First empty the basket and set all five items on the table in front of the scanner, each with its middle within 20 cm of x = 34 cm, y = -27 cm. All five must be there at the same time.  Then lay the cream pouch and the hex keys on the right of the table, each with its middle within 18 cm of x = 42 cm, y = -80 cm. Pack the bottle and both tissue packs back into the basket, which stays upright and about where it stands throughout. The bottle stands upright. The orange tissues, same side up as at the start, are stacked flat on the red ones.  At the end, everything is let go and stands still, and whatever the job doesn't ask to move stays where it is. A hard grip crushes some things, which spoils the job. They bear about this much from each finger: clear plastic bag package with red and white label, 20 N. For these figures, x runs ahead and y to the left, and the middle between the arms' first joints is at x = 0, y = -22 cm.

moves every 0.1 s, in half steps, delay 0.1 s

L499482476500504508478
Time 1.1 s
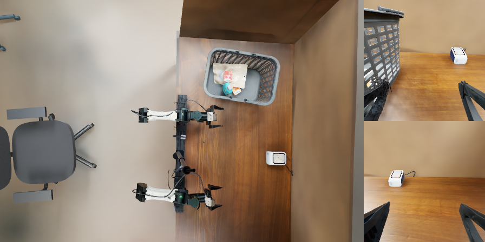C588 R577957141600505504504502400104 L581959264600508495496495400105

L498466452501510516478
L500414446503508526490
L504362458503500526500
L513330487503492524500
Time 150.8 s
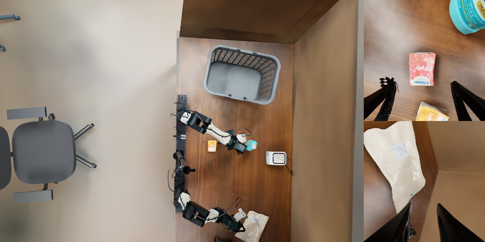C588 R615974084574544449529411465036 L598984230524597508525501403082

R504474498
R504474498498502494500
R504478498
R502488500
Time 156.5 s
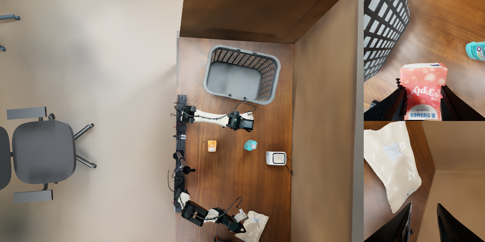C588 R615970084574542448526410465036 L599940265530594515540502408045

L494392586505496476500
L494406580505498478500
L491416576505498480500
L492430554503500482500
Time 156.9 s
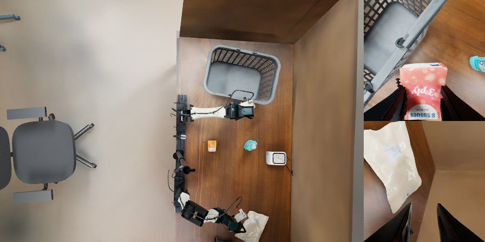C588 R615970084574542448527410465036 L599930280535592518546500411045

L493440556503500484500
L493448564503500486500
L494450578503498488500
L496458552504500490500
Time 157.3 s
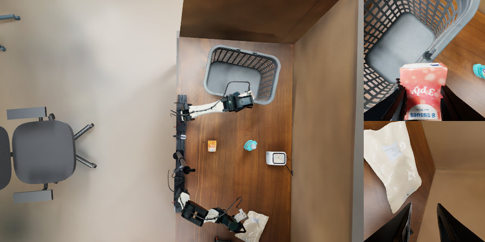C588 R615970084574542448527410465036 L598926290538590520549499413045

L496468550504500492500
L497472558502500492500
L495474576502496492500
L495490572502498494500
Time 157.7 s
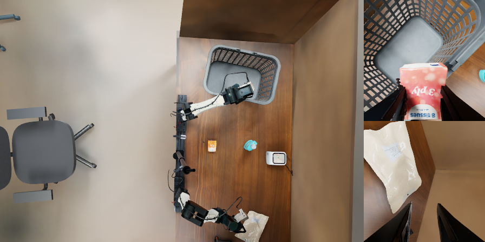C588 R615970084574542448527410465036 L598926302536591521553499415045

L497504564502498494500
L499514560502498496500
L492538550498498502500
L492556542496498504500
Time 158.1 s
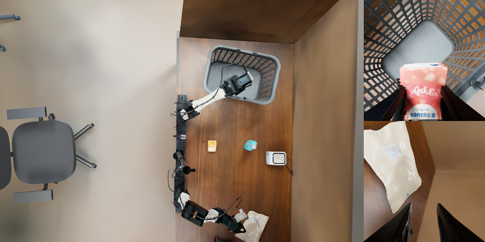C588 R615970084574542448527410465036 L597932315534591523557499418045

L492560536496498506500
L491560530496498504500
L491560526498498504500
L489562525498498504500
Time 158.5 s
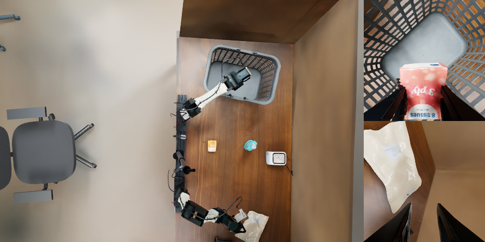C588 R615970084574542448527410465036 L596945322529593520559499420045

L491564522498498504500
L491566520498498506500
L491566518496498506500
L491566518498496504500
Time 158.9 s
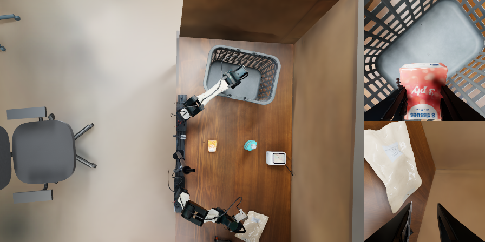C588 R615971084574542448527410465036 L594959325524595518561500421045

L491566520498496504500
L491564516
L491566516500498502500
L491568514500498502500
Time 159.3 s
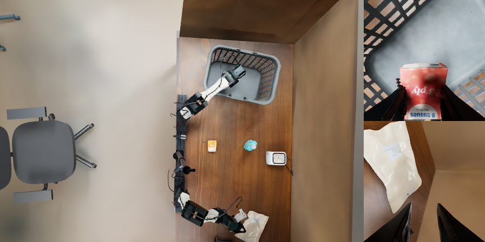C588 R615971084574542448527410465036 L593973328521596517563500422045

L493564512498498504500
L494538508
L498530508
L504524510504500496500
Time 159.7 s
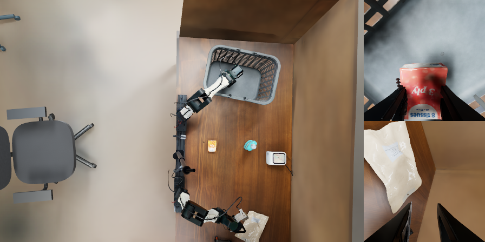C588 R615971084574542448527410465036 L591984329518597515564500423045

L502528508
L498526504
L500516504
L502510506
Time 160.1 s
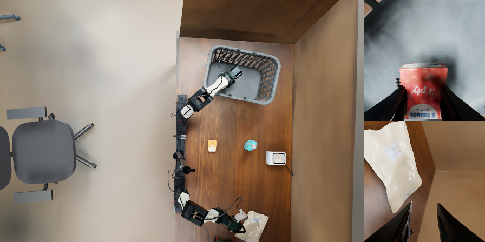C588 R615971084574542448527410465036 L591991329518597516564500423045

L504506508
L504504508
L504504506
L504504506
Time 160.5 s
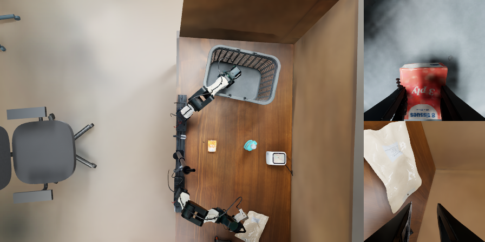C588 R615971084574542448527410465036 L591994329518597516564500423045

L504502506
L502500506
L502498504
L502498504
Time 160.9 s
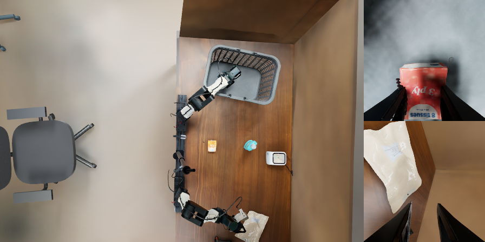C588 R615971084574542448527410465036 L591994329519597516564500423045

L502498504
L502498504
L502498504
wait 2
L500498502502498500535
L500498502502498500535
L500496500500498500517
L500494500
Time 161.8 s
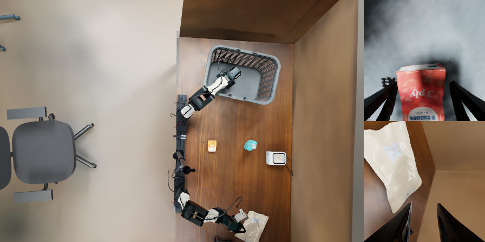C588 R615971084574542448527410465036 L592995329519597516564500423078

L500494502
L500494502
L500464502
L502436500
L510384506506502494500
L525338513511506485500
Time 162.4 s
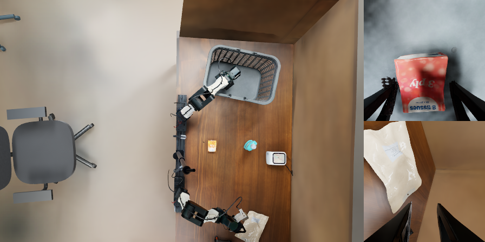C588 R615971084574542448527410465036 L588992327513599511564500423078

L529360517515506481500
L528360509515514479500
L518360491511522485500
L519338481513532481500
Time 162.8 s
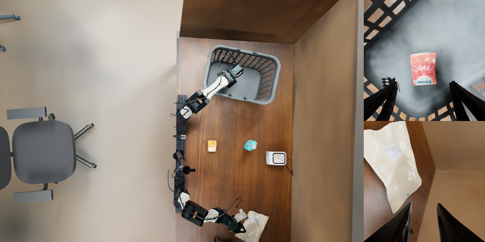C588 R615971084574542448527410465036 L588974327515598513561500421078

L525318479517540473500
L522316465517546471500
L520324453517552471500
L517340439517556471500
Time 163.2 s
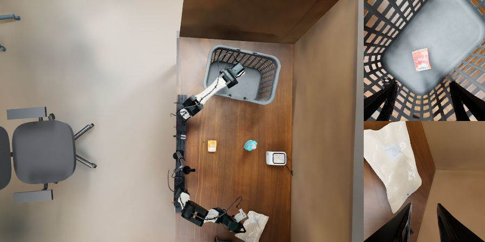C588 R615971084574542448527410465036 L589949324526596514547500412078

L517350427517560471500
L512374413517562475500
L508394404515562477500
L501424398513560483500
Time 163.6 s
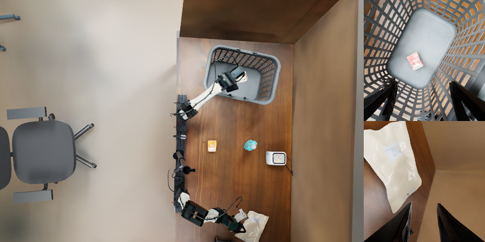C588 R615971084574542448527410465036 L589933315537592511525501403078

L499442398513556485500
L495460398511554487500
L489476394510552492500
L483494395506550498500
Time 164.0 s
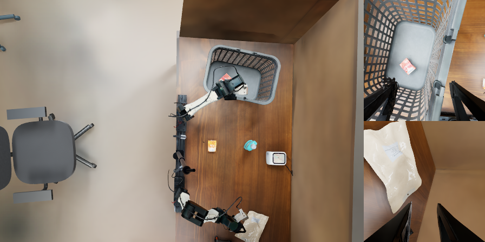C588 R615971084574542448527410465036 L589926299544590505495507400078

L483502397506548500500
L481506399504548500500
L479508401506548500500
L478512405506548500500
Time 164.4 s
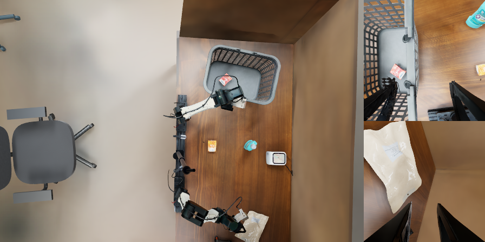C588 R615971084574542448527410465036 L588928284542591496471509405078

L478516409504548502500
L478522413504546502500
L480526415504548502500
L480530417504548500500
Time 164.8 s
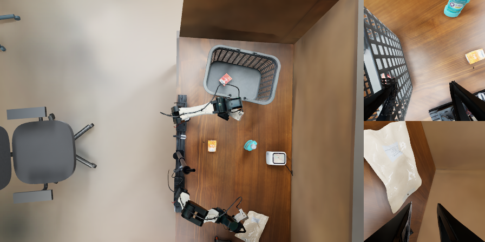C588 R615971084574542448527410465036 L585933272537592489452509413078

L480532419504548500500
L478534421504548500500
L476536421504548502500
L476536423504546502500
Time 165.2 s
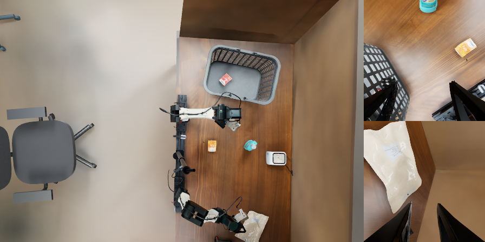C588 R615971084574542448527410465036 L583940260530594482432508427078

L477538425502546502500
L477538427502546500500
L475540427502546502500
L475542425502548502500
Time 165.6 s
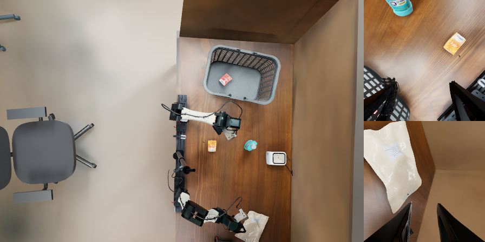C588 R615971084574542448527410465036 L580948248522595478416507445078

L475544425500546504500
L475550427500546506500
L473554427500546506500
L473554427500546506500
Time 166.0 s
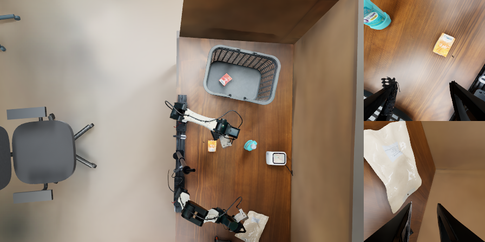C588 R615971084574542448527410465036 L577957236513596476405505469078

L471554427500546506500
L471558429500544506500
L469562433498542508500
L469560439498540508500
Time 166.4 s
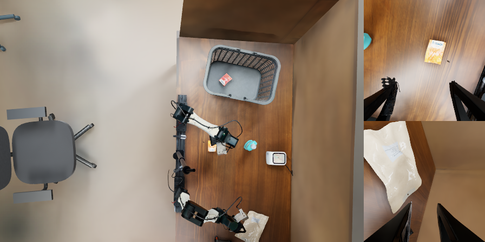C588 R615971084574542448527410465036 L574967225506597475401503490078

L474540455498530506500
L476536463498524504500
L480534467496520502500
L479538471498520504500
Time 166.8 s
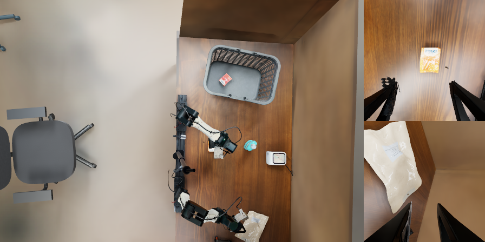C588 R615971084574542448527410465036 L573974220501597475400502501078

L481534479498516504500
L483528483496512504500
L485524487496510504500
L485522487496508504500
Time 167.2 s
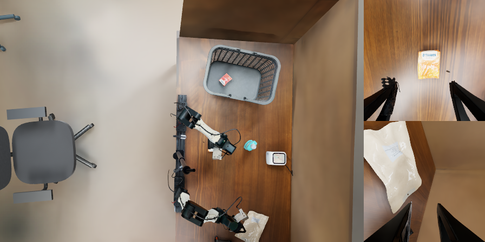C588 R615971084574542448527410465036 L572979219500597476400501505078

L485520487496508502500
L485518487496508502500
L485518487496508502500
L485516487498508504500
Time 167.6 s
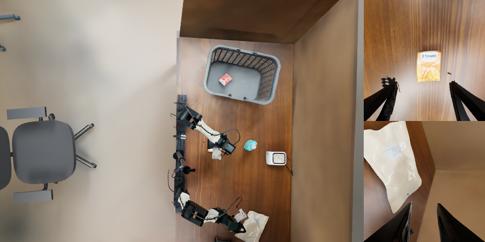C588 R615971084574542448527410465036 L572982219500597475400501505078

L485510487498508504500
L487506487496508502500
L487502487496506502500
L487502489496506502500
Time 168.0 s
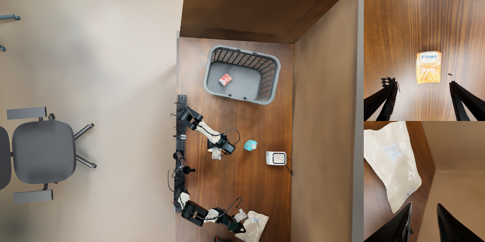C588 R615971084574542448527410465036 L572984219499597476400501505078

L487500489496506502500
L487500489496506502500
L489500488496506502500
L494498492
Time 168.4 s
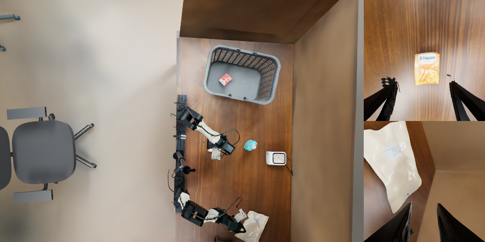C588 R615971084574542448527410465036 L571984218498597475400500507078

L496498496
hold
hold
hold
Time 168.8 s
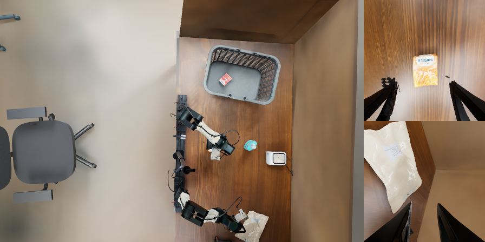C588 R615971084574542448527410465036 L570984217497597474400499508078

hold
L498528496500496498500
L496550492500494500500
L490560496504492502500
L490556500506488504500
L494540502504490504500
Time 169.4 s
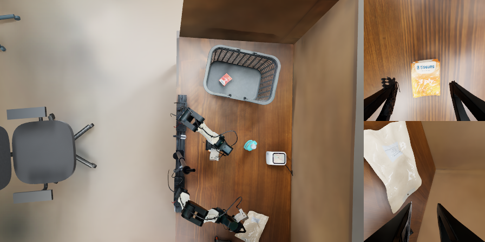C588 R615971084574542448527410465036 L569992215499596472400501508078

L498534506504490504500
L502530506504492502500
L500530508506494502500
L500526508506494502500
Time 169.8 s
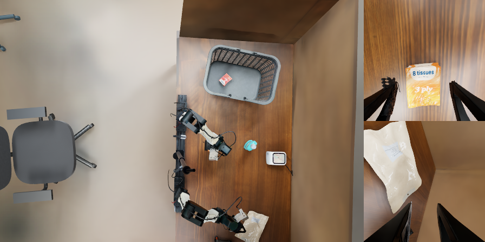C588 R615971084574542448527410465036 L569996215499596472400500506078

L502524508504494502500
L502518506504496500500
L502518508504496502500
L502520508504496502500
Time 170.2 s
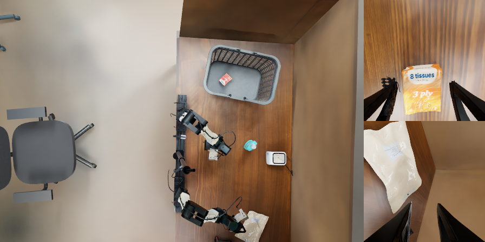C588 R615971084574542448527410465036 L569999215499596472400500506078

L502520506504496502500
L502516508504496502494
L502510506504496500494
L504508506504496500488
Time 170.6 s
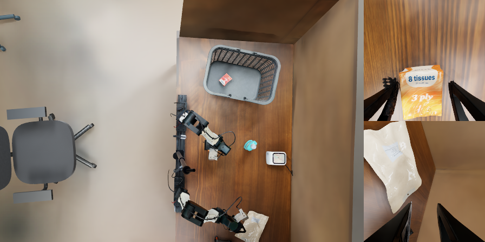C588 R615971084574542448527410465036 L568999215498596473400500506073

L504506506504496500488
L504506506504496500488
L504506506504496500488
L504504506504496500488
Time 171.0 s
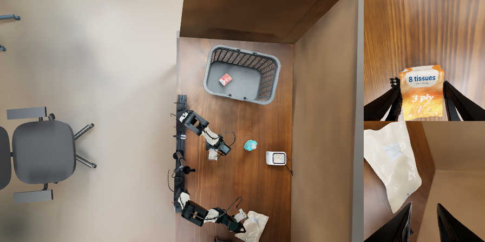C588 R615971084574542448527410465036 L568999215498596473400500506055

L504504506504496500488
L504504504502496500488
L502502504502498500488
L502502504502498500488
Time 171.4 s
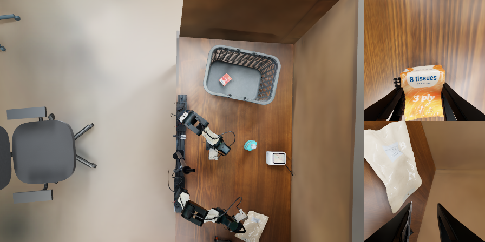C588 R615971084574542448527410465036 L569999215499596473400500505050

L502502504502498500494
L500502504502500500494
L500502502502500500494
L500502502500500500504
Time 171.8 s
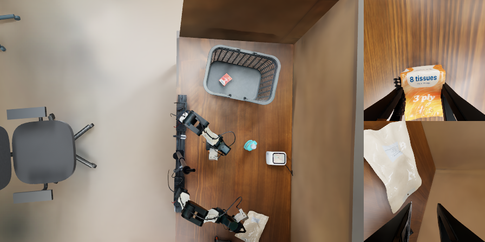C588 R615971084574542448527410465036 L569999215498596473400500504050

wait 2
L500476502
L500452502
L506404504500496498500
L518360499494494490500
L542330502485482479500
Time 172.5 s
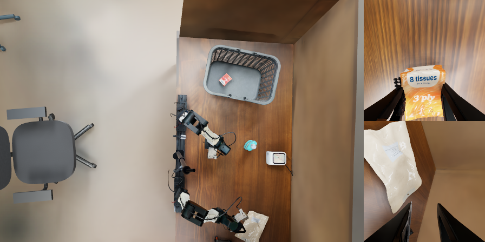C588 R615971084574542448527410465036 L565994220492598482400493503050

L551328520483472477500
L550348546487462479500
L549362558489458478500
L545376566489456476500
